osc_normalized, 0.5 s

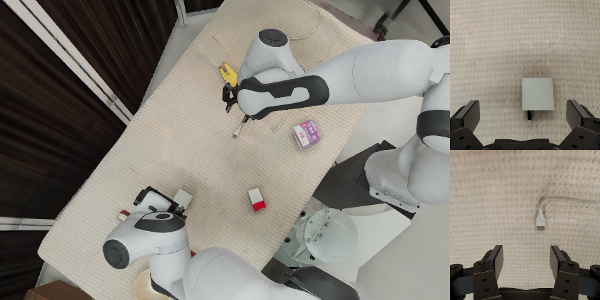R 489 -105 117, 2 37 -93, -100 -3 -3, 47. L 502 229 120, 6 -44 -90, -100 -6 -4, 85. Camera 329 187 1279, 11 -15 -98, -82 -58 0

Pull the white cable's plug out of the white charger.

[-0.003, -0.002, -0.002, 0.006, -0.004, 0.004, -0.11, -0.002, -0.001, -0.002, -0.003, 0.003, 0.000, -1.00]
